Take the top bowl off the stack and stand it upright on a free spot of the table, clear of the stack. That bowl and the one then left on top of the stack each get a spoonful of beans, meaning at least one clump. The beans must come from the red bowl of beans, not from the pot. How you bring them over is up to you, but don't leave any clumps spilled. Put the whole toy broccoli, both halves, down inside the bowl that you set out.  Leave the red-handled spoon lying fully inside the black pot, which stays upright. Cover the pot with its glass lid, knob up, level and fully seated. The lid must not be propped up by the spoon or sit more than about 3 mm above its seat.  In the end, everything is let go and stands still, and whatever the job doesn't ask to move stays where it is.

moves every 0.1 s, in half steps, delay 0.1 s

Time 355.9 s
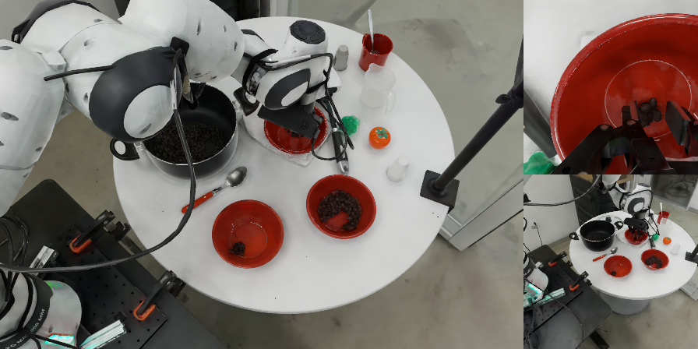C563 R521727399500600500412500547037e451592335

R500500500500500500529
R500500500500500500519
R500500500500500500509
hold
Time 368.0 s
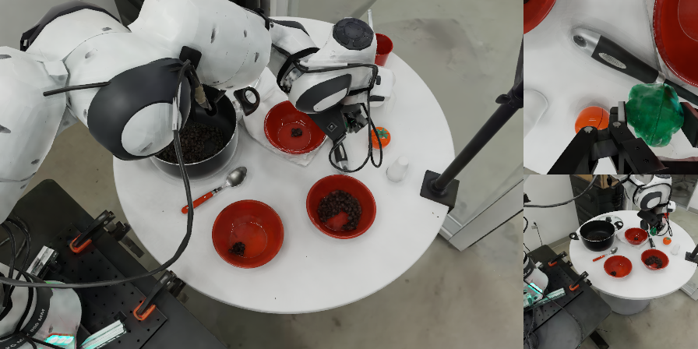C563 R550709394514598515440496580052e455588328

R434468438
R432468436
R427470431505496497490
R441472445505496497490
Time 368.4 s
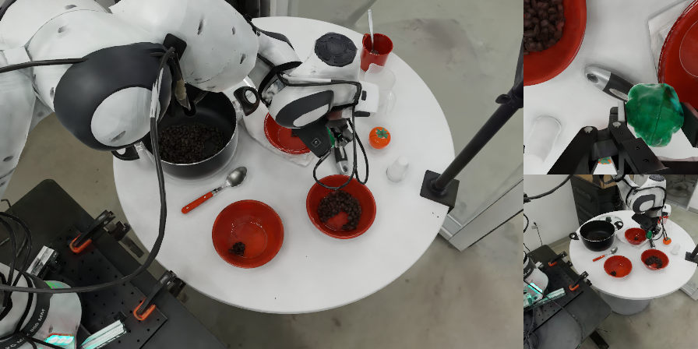C563 R541709383514598514441497581052e452578325

R439470443505496497490
R440470439505496497490
R435470432505496497490
R449470447505496497490
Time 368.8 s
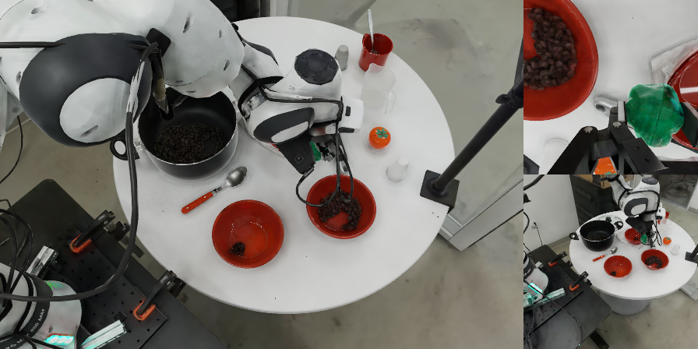C563 R532709374513598513442497581052e449570321

R447470446505496497490
R445470444505496495490
R438472437505496495490
R450472449505494495490
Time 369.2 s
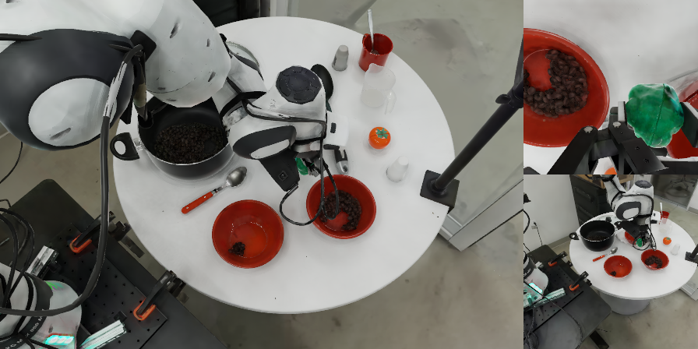C563 R524710364513598513442497582052e447565317

R449470447505494495490
R449468445505496495490
R444470436505496495490
R456470450503496494490
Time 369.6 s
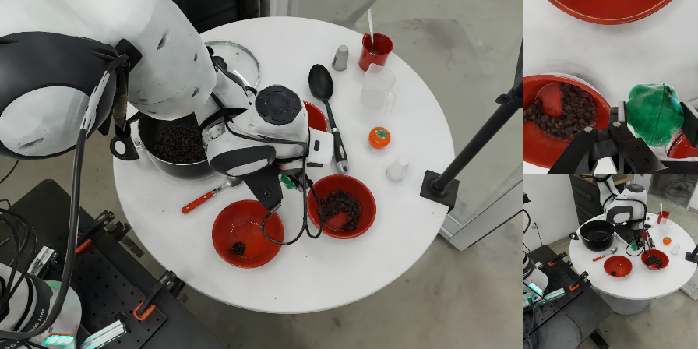C563 R515710355513598513443496582052e445560313

R455472447503496494490
R453472445503496494490
R446474440505494493490
R458474450505494493490
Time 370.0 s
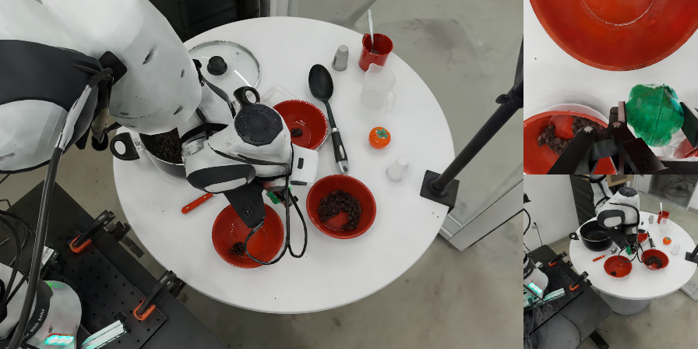C563 R507710346512598513443496582052e444556308

R459482448503496492490
R459490444503496492490
R454498441503496492490
R466496453503496492490
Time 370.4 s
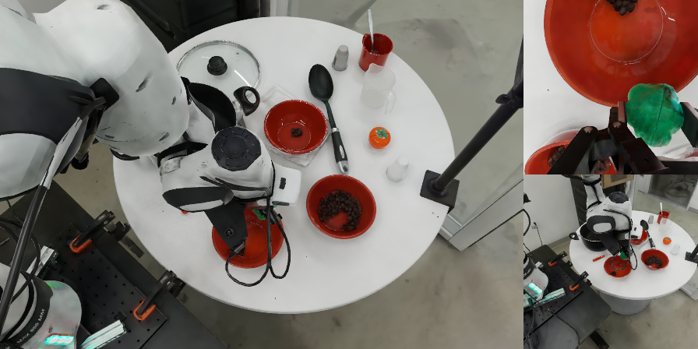C563 R499711338512598514443495582052e445554302

R475514458501496492490
R484528470501496492490
R487540478501496492490
R494538487503494494490
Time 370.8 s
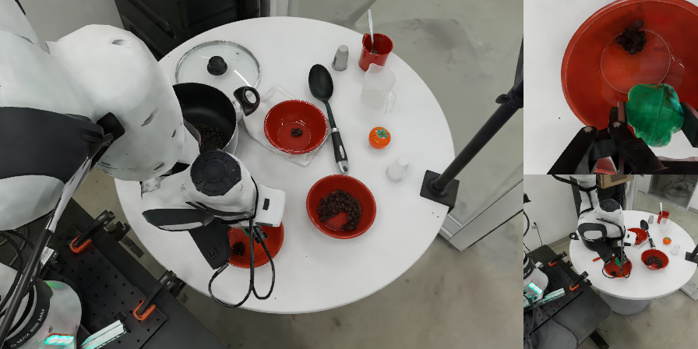C563 R493715330513598514444496583052e448555297

R505538497503494494490
R513534506503494492490
R521530511503494492490
R524526515505494493490
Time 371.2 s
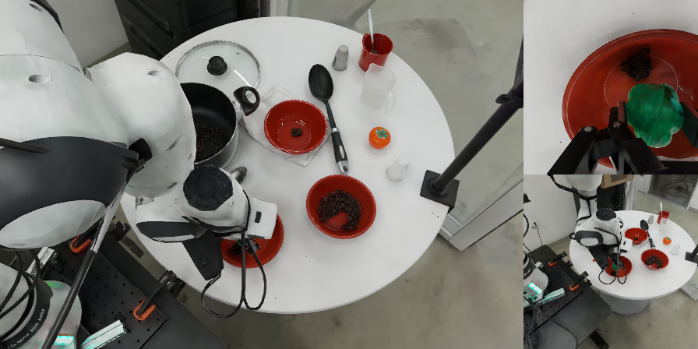C563 R489721327512598513445496583052e453559296

R528524518505494493490
R530520516505494493490
R530518516505494493490
R530518516503494492490
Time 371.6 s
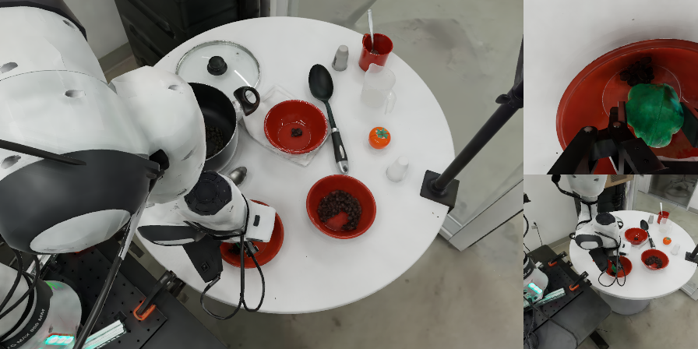C563 R489725327512598513445496583052e456563296

R530516516503494490490
R530512514503494490490
R528506514503494492490
R524504513503494494490
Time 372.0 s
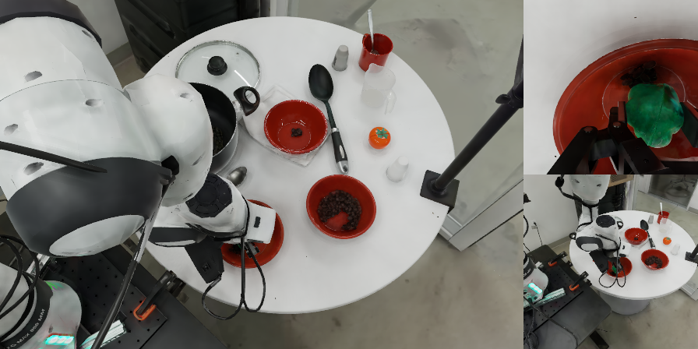C563 R489727327513598513445496583052e458566297

R522504513503494494490
R523504511503492494490
R523502511503492494490
R521502509503494494490
